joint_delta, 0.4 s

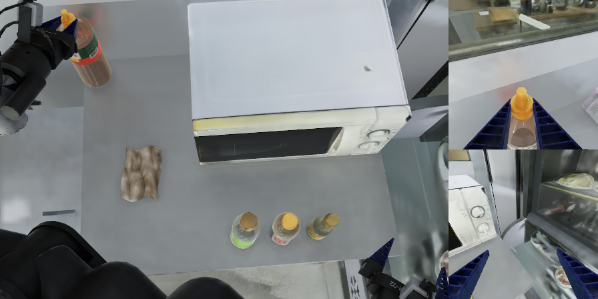R joints 10 -20 5 -136 -9 39 -82, 441 -220 243, 96 15 -24, 16 -99 4, 103. L joints 43 69 28 -103 7 14 14, 358 663 269, 85 40 -35, 43 -90 0, 31. Camera 138 9 1124, 24 21 -95, 66 -76 0

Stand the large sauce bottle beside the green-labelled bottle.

L521510520490509501496469
